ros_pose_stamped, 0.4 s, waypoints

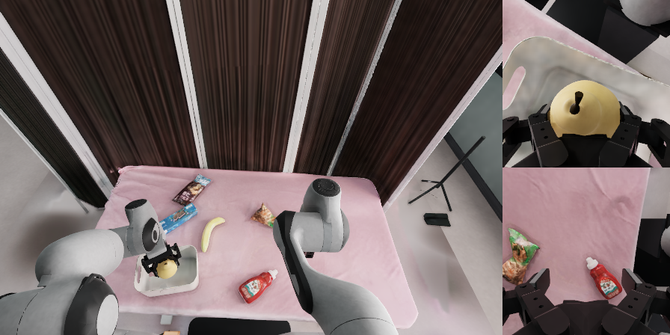R 329 -254 302, 1 1 -100, -100 0 -1, 85. L 293 254 119, -32 -16 -93, -51 86 2, 67. Camera -64 -67 1155, 65 0 -76, 1 -100 1
right_pose: {position: {x: 0.3290, y: -0.2542, z: 0.3018}, orientation: {x: -0.707, y: 0.707, z: 0.000, w: 0.007}}
right_gripper: {position: 0.0850}
left_pose: {position: {x: 0.2934, y: 0.2538, z: 0.1192}, orientation: {x: 0.260, y: -0.948, z: 0.037, w: 0.178}}
left_gripper: {position: 0.0670}

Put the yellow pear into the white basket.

left_pose: {position: {x: 0.2947, y: 0.2574, z: 0.0501}, orientation: {x: 0.247, y: -0.952, z: 0.045, w: 0.176}}
left_gripper: {position: 0.0274}
